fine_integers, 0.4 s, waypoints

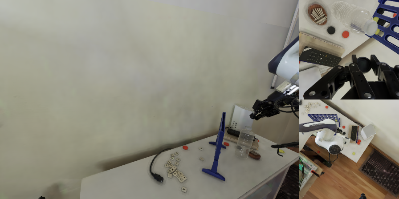R 480 -241 245, 42 27 -87, 36 83 43, 31. Camera 115 542 539, 89 -34 -30, -36 -93 1
47980,-24132,24462,6437,26542,5241,3054

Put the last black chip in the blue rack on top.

50879,-17137,29755,-4750,26931,2787,0
